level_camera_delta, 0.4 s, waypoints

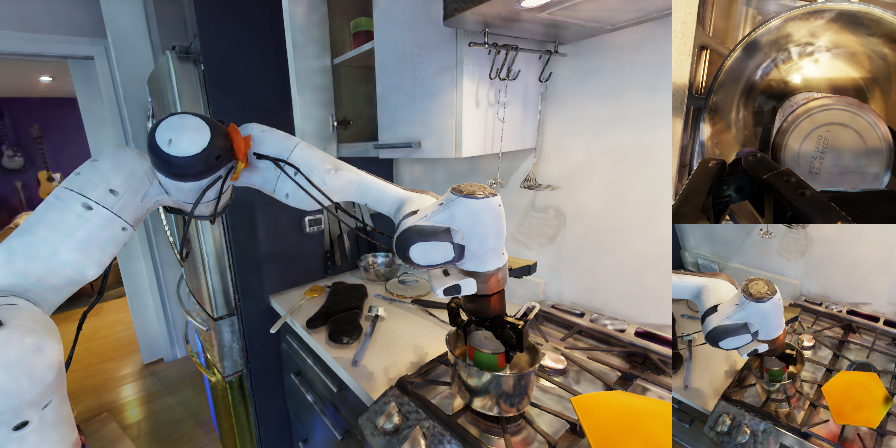R 271 419 573, 18 97 17, 67 1 -75, 75. Camera 555, -2 24 97, 100 7 0

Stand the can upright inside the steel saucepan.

R500502501500500500460
